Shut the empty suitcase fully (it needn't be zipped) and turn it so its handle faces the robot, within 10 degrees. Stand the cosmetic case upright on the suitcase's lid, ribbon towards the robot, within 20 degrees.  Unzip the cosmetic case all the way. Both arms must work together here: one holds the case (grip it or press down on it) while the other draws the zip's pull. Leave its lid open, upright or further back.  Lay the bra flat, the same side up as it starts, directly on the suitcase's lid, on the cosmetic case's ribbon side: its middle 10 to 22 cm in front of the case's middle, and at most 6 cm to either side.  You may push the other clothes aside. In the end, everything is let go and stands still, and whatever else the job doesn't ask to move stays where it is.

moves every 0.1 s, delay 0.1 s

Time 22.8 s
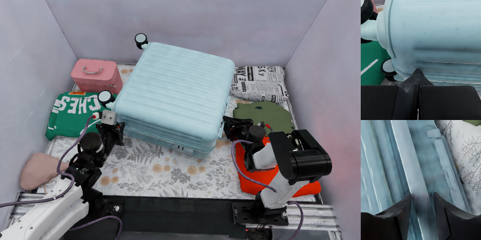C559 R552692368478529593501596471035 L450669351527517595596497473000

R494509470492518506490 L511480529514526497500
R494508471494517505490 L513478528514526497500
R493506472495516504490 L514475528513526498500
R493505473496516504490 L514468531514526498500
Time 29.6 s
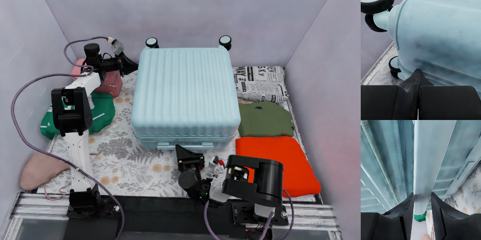C559 R502690335487515598508599486027 L459670424594507534535494406000

R490492498501496502490 L535494484500513498500
R491492498501497502490 L534494484499513498500
R494492499501498503490 L532494484499513497500
R496492501501500503490 L531495484499512497500
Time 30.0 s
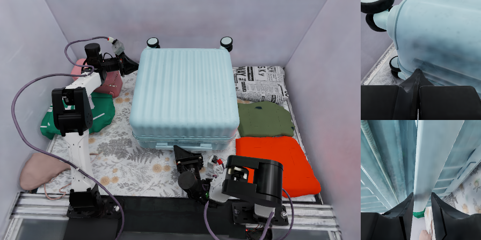C559 R500690334484515598510599487027 L459670424594507534534495406000

R499492502501501504490 L531495484499512497500
R500492502501502504490 L530495484498512497500
R501493503501502504490 L529496484498512497500
R502493503501502504490 L529496484498512497500
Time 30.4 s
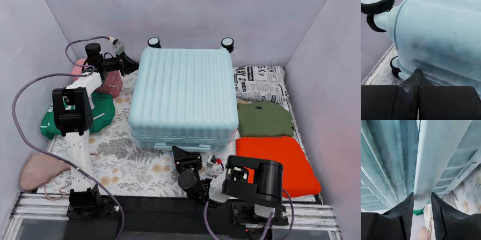C559 R499690334482515597511599487027 L460669424594507534534496406000

R502493503501502504490 L529496484498512497500
R502493503501503504490 L529496484498512497500
R502493503501503504518 L515490485498509498514
R502493502501502504518 L502483486499506499513
R502493502501502504517 L489477487499503499512
R509502503499503501500 L476473487498499500507
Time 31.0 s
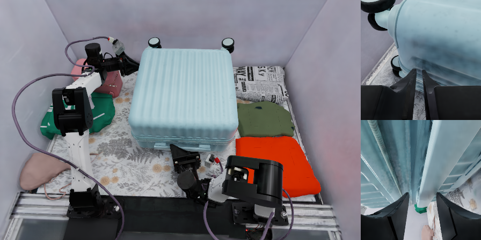C559 R497688334480514597509599488044 L460670424594507534534496406011

R509503503499503501500 L463467488498494502506
R509503503499503501500 L461465490500492502505
R511501489499502499500 L452467492500486504500
R513499475499501497500 L446475493498480505500
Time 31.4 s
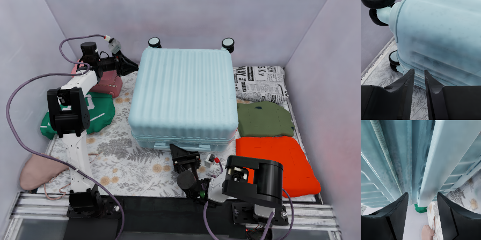C559 R497688334480513597509599488045 L455667422593510535536492407017

R520488473501498493505 L442484494495476506500
R527479477503497488505 L439488495493473507500
R541495494504497472512 L441488497494474507500
R544511504505497459509 L444488496494475507500
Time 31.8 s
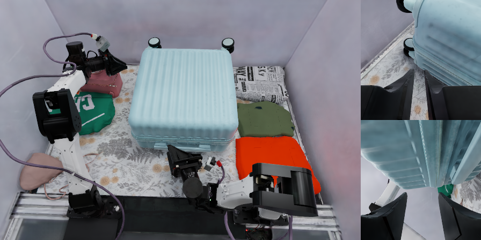C559 R496669325472505596489599492050 L442664421584516551553489416017

R538524506504495454506 L451488496496478507500
R532528505504493451509 L452489495496479507500
R528532503504490448508 L451489494496479507500
R524539502502490448506 L453488494496480506500
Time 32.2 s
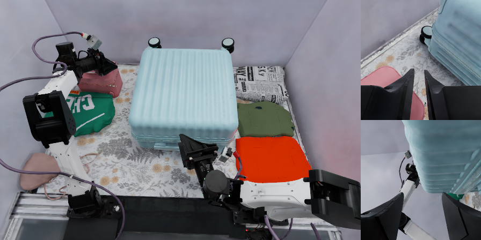C559 R506652327472498596495600501062 L432664422573524564568488428017

R522539502502489448509 L451487493496479506500
R518539502501488447508 L450487492496478506500
R512539502500489449506 L453487492496480506500
R511530502500488451509 L451486491496479506500
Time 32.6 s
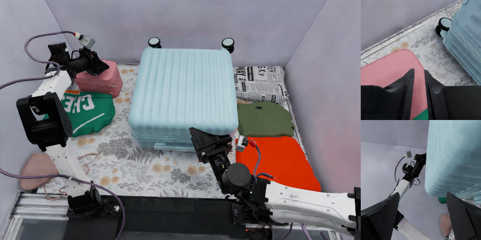C559 R515643328466495594514599510072 L422665422560531573579489440017

R509527502500487452508 L449486491495478505500
R508531503499488454506 L452485491496479505500
R508529506499487455506 L449482491496478505500
R506529509499486454506 L446479491496476506500
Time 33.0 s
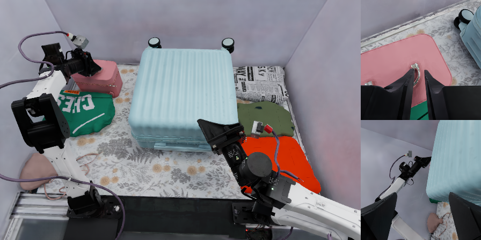C559 R521631329460493592530593521081 L412667421546539579588490454017

R502535509497487458505 L452477492498479505500
R499536514498486459500 L447473493498477506500
R497537518499484460500 L444471493498476507500
R495541517497487464500 L452470494500479506500
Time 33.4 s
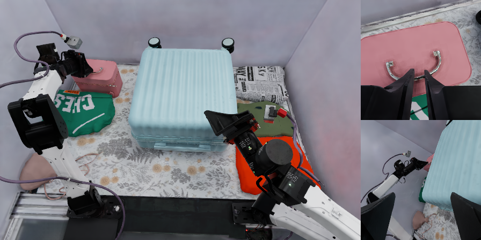C559 R526622333455492589546583532086 L402668421531547582595491469017

R494538525498487466500 L462473494501484505500
R490538527498485467500 L474479493502489502500
R491539527497487471500 L481479494502492501500
R494533533498487472500 L483476495504494501500
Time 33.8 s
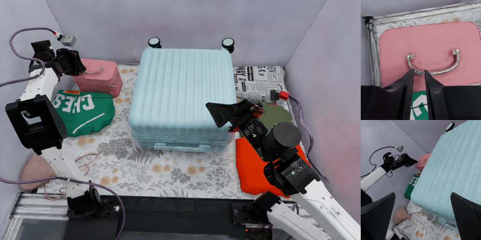C559 R529618342449494586562567542086 L396667421520551584598495480017

R492528532500485473500 L483476495504495501500
R493526528500487477500 L485476496505495502500
R497520532502487478500 L489477498505497502500
R497523534503486477500 L496483500504499501500
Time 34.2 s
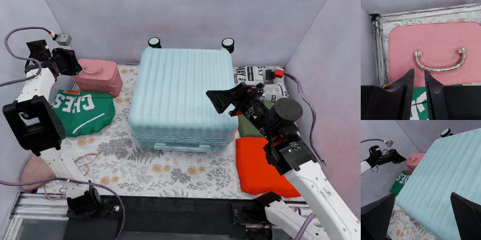C559 R529616349442496581567554550086 L392664420516550585599495484017

R498522531501488480500 L501493503
R499521536502489479500 L502503503
R498523536501487479500 L502507502
R499523533500489481500 L502507502
